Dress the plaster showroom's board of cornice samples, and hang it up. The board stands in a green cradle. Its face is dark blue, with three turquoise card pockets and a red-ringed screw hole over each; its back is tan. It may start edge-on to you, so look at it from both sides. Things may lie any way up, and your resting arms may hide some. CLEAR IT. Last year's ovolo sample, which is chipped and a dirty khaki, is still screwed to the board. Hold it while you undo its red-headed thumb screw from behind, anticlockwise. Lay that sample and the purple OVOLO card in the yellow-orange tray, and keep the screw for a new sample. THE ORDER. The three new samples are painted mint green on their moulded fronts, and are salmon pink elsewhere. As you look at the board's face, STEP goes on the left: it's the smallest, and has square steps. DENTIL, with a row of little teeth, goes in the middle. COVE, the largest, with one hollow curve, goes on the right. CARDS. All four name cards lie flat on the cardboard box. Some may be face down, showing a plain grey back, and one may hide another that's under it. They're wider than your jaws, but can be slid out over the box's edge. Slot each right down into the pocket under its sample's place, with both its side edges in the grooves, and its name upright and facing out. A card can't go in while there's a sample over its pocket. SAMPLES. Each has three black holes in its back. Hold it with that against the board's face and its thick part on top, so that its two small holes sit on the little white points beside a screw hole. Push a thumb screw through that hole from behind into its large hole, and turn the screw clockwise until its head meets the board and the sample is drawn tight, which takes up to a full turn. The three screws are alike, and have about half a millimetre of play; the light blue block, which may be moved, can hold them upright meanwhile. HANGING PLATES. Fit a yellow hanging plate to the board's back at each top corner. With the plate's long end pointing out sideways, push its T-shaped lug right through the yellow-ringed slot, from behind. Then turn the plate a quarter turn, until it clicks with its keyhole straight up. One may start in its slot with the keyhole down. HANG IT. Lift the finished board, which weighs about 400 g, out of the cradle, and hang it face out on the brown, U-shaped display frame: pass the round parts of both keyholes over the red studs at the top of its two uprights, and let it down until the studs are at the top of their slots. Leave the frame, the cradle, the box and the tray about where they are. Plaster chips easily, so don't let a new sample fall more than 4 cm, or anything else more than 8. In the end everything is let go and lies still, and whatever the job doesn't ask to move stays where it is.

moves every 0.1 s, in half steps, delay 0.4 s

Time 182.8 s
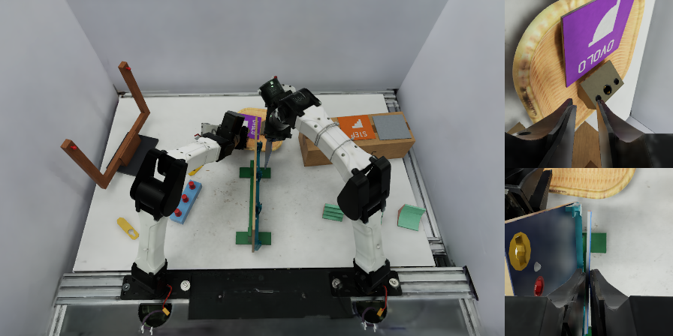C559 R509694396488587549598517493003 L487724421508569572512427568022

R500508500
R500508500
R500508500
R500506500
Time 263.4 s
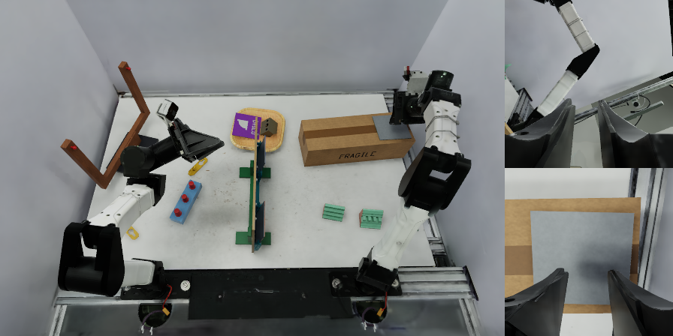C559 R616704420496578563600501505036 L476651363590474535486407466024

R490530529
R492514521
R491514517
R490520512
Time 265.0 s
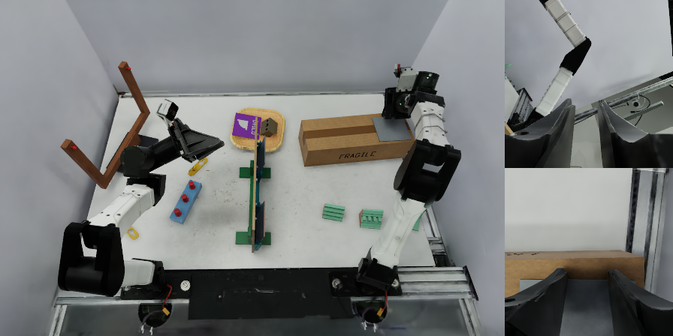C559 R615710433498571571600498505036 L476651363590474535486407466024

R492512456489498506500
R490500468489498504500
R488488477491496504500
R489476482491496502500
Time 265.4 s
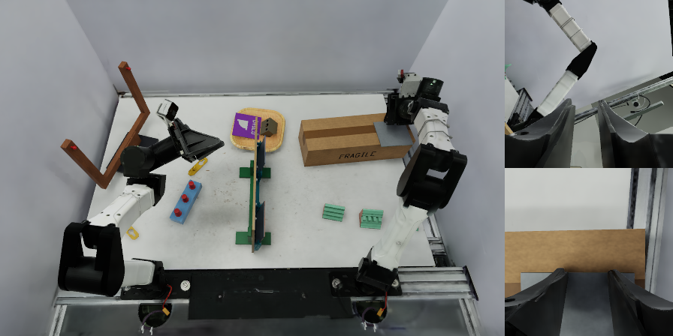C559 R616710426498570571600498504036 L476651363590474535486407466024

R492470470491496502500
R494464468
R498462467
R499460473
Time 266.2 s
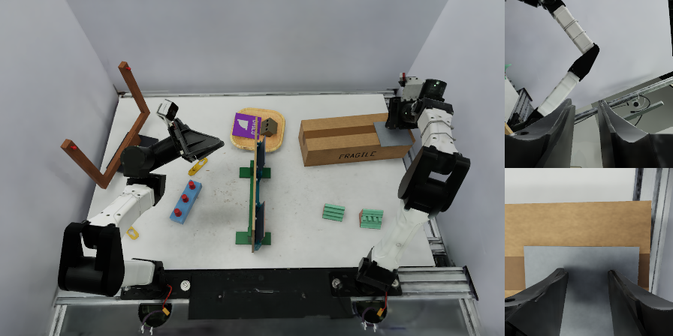C559 R615709420497575566600500504036 L476651363590474535486407466024

R492478470
R491478474
R490480480
R489482486504496503500
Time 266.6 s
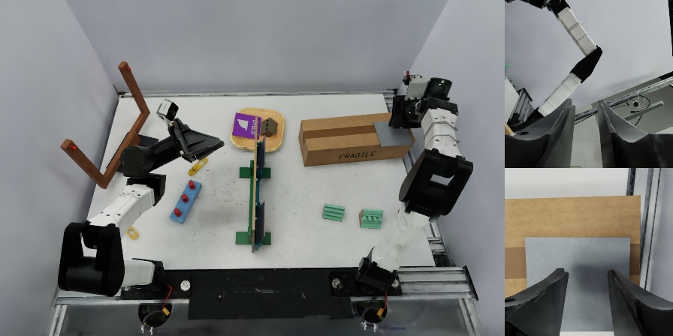C559 R616705418498574567600499504036 L476651363590474535486407466024

R488486488504496503500
R488488488504496503500
R487484491504496503500
R489482494506496503500
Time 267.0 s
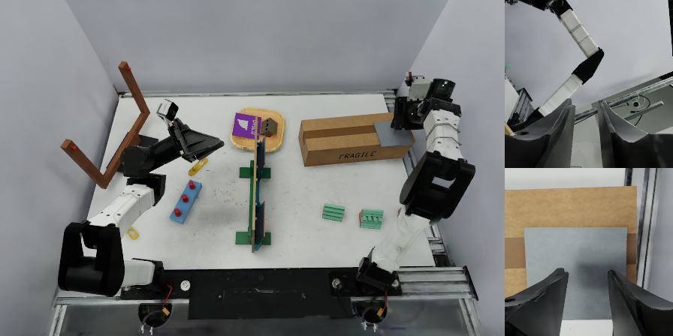C559 R617704416499574567600499503036 L476651363590474535486407466024

R491480496506496501500
R494488497
R498496500
R500504502
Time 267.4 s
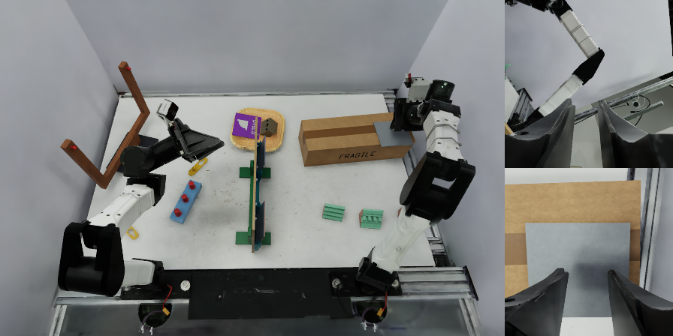C559 R616704415498575567600500504036 L476651363590474535486407466024

R502508502
R502506502
R502506502
R502506502
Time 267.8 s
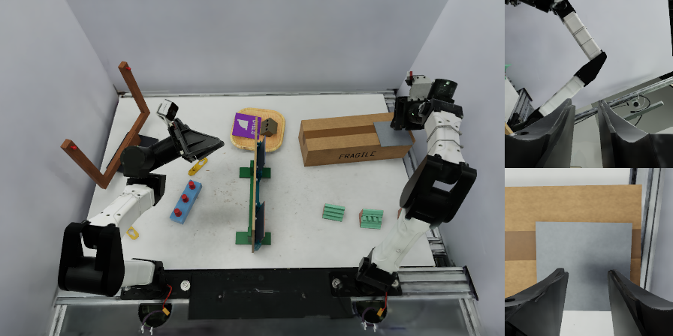C559 R615701414496573568600500505036 L476651363590474535486407466024

R502506502
R502504502
R502504502
R502504502
R502504502
R502504500
R500504500
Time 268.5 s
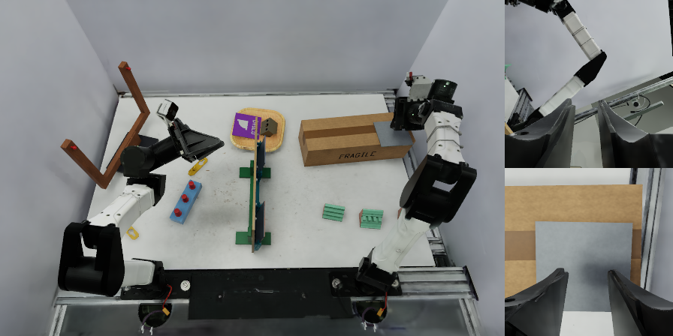C559 R615702414496573569600500505036 L476651363590474535486407466024

R500504500
R500504500
R500504500
R502504500
R497512514492500500500
R493520527485502501500
R493518556488502500500
R490506573490500498500
R484492584
R482506560
R485528528492504500500
R488528500490506500500
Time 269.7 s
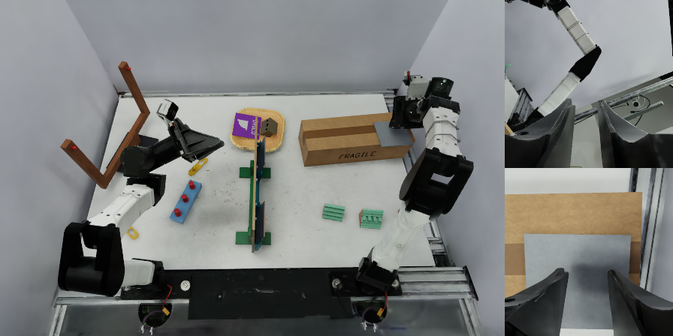C559 R616706419496576565600501506036 L476651363590474535486407466024

R493518497494506501500
R493514497494506501500
R491514496496504501500
R490516498
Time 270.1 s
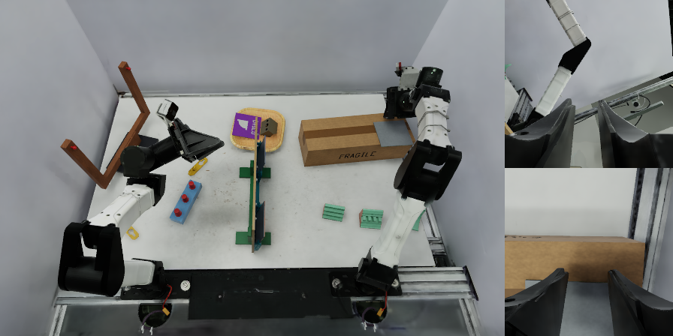C559 R615708430495576565600499508036 L476651363590474535486407466024

R490520498
R491514492498502502500
R491510484498500500500
R490510466
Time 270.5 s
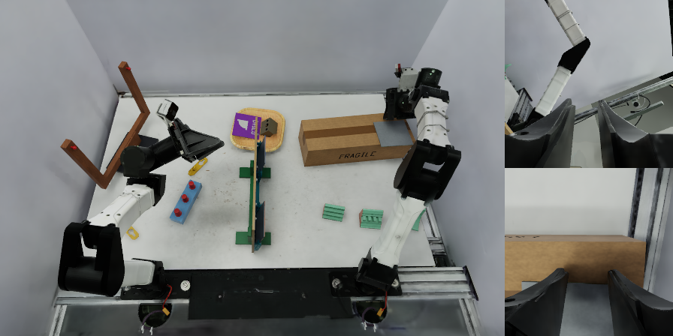C559 R615710429496577564600499507036 L476651363590474535486407466024

R491512449494498501500
R490514437489498504500
R489516433485496505500
R490506445485498505500
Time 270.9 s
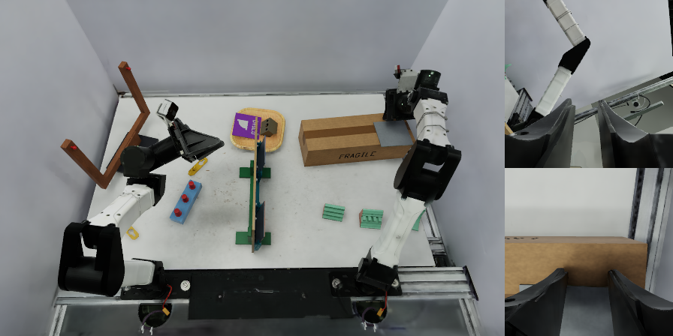C559 R615710430496575566600499507036 L476651363590474535486407466024

R490494457485498505500
R490482466485498503500
R491470472487498504500
R493464462489500504500
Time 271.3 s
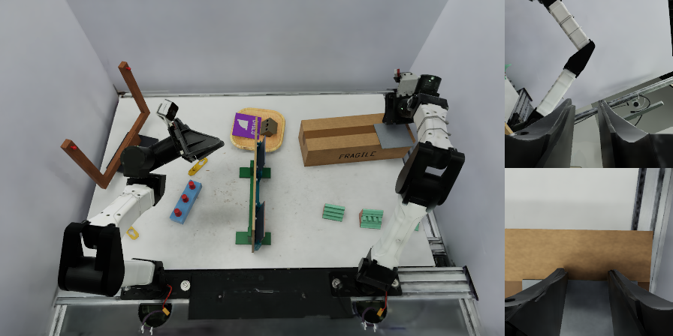C559 R614710426496574567600498509036 L476651363590474535486407466024

R497462461493500503500
R500462459
R501458465
R497456465
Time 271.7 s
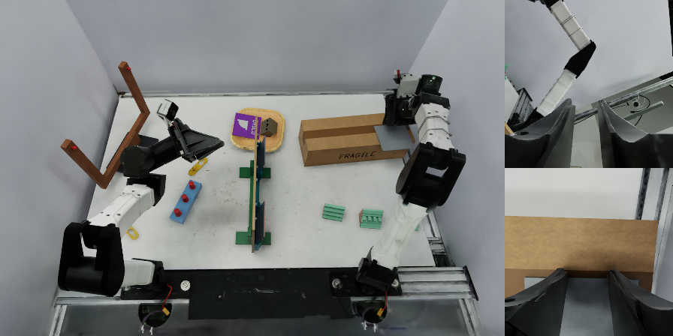C559 R614710424494577564600499510036 L476651363590474535486407466024

R494458468
R492462466
R492464466
R492464466
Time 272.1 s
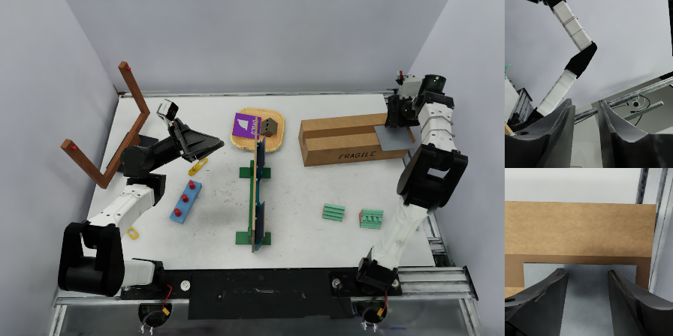C559 R615709420495578562600500509036 L476651363590474535486407466024

R492464468
R490464476
R490468480
R491472482
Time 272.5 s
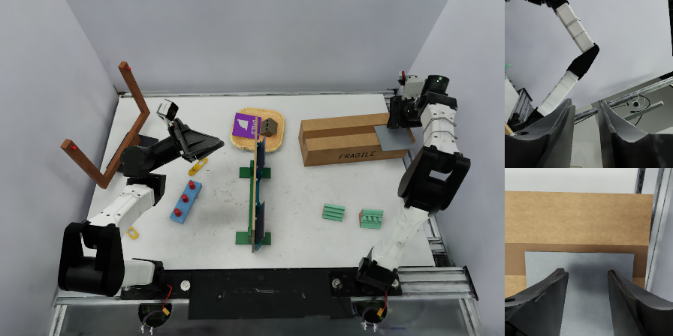C559 R615707418495579562600500509036 L476651363590474535486407466024

R491472482
R491472482
R493474484
R494482491
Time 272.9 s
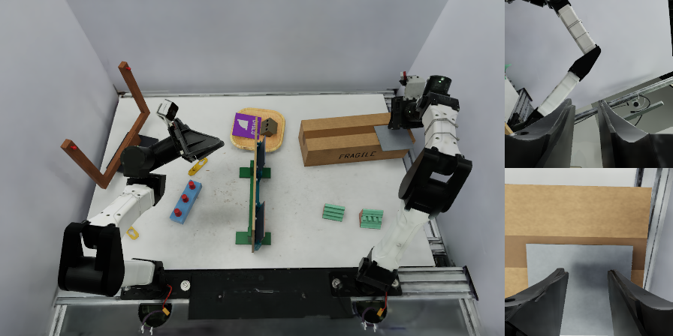C559 R615706416495578562600500509036 L476651363590474535486407466024

R497494495
R498508498
R500512500
R500510502
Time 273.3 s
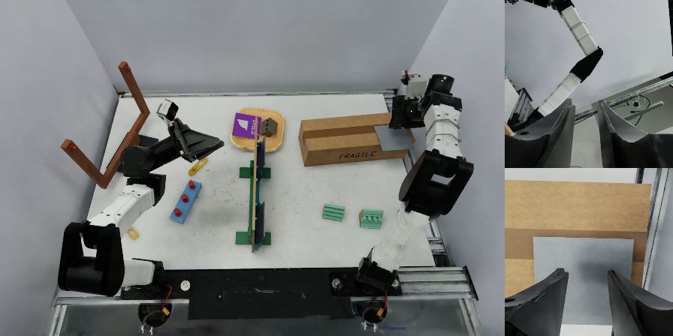C559 R614702415494578563600500509036 L476651363590474535486407466024

R502508502
R502508502
R502506502
R502506502
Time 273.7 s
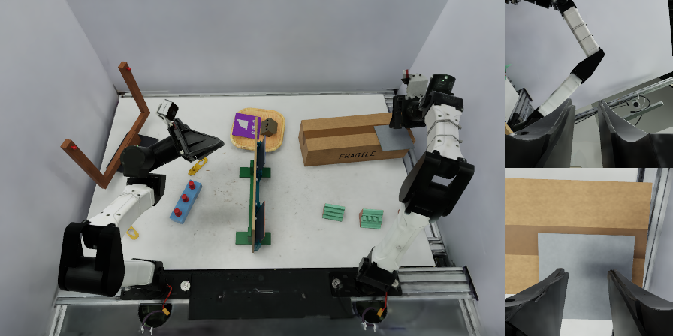C559 R614701414494578563600500510036 L476651363590474535486407466024

R502506502
R502506502
R502506502
R502506502
R502506502
R502506502
R502504502
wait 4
R513472498511494484505
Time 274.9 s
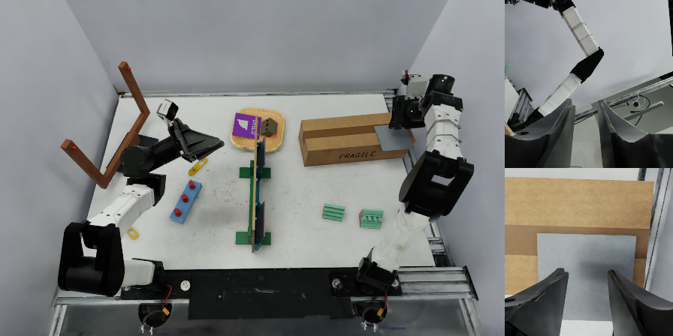C559 R614702414493578562600501510036 L476651363590474535486407466024

R525444495523486468505
R523422478532476449500
R519388465543468433500
R513364466554464423500
R513356474559460418500
R514366482559460414500
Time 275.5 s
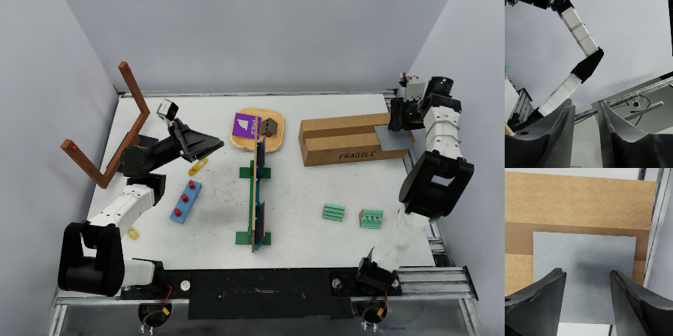C559 R615704413494578563599496514040 L476651363590474535486407466024

R511382486559462414500
R509406483562462412500
R506418481564462410500
R498442477568460409500
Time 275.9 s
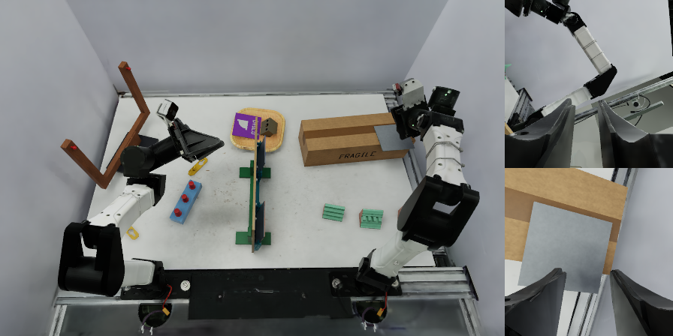C559 R615691405503564577589463527040 L476651363590474535486407466024

R495456475571458408500
R487472471573458404500
R484476468576458401500
R491520464562464412500
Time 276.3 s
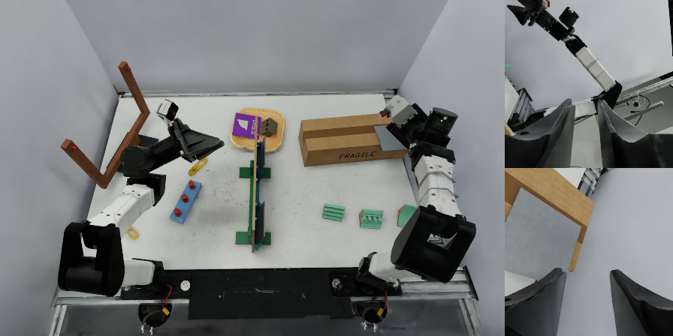C559 R615687399506544590563428530040 L476651363590474535486407466024

R500564459545470427500
R498574481528478448500
R490550508519480463500
R489480526526484468500
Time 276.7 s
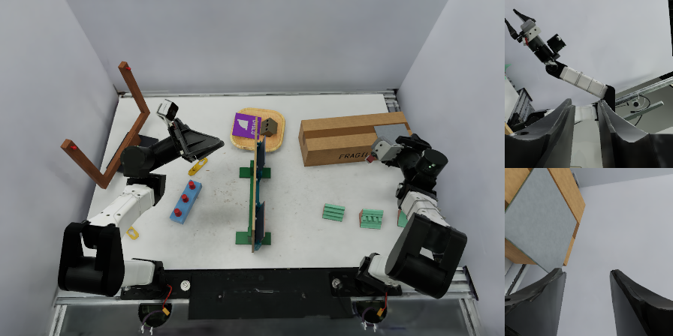C559 R614697391500521598528406520040 L476651363590474535486407466024

R489448524525488474500
R492442519522492482500
R493452515517494487500
R493462515512494492500
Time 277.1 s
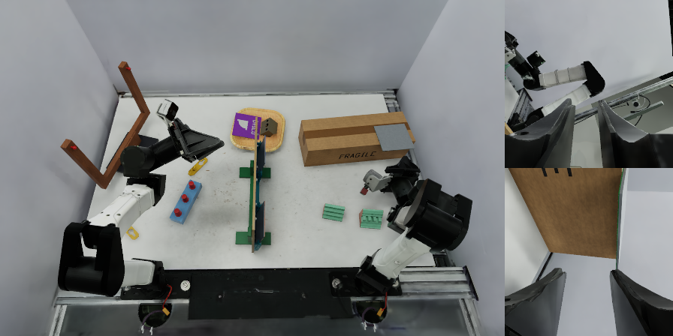C559 R616719386495519598510402520040 L476651363590474535486407466024

R493468513511494494500
R494472511509496496500
R498476510507498495500
R500482508
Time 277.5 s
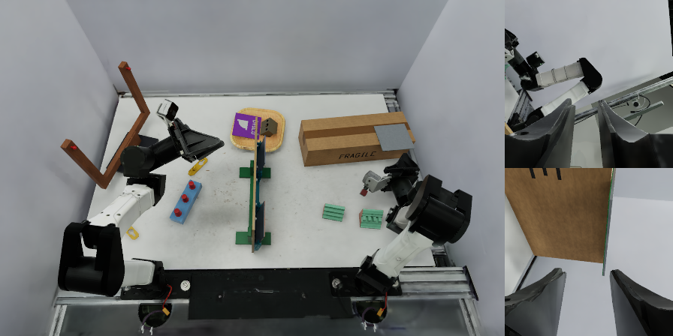C559 R615716388493513599502401514040 L476651363590474535486407466024

R503488505
R504496501
R502502498
R502506498
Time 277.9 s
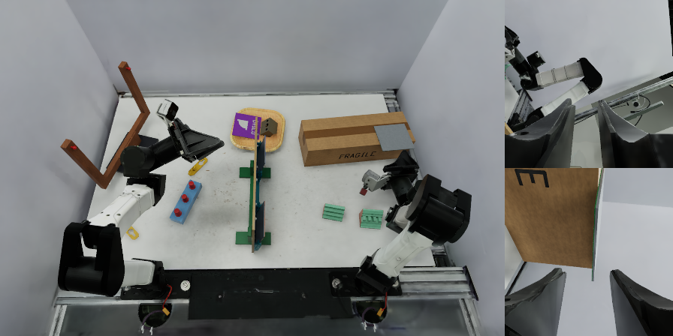C559 R614713389491510599500401510040 L476651363590474535486407466024

R502506498
R502506498
R502506498
R502506498
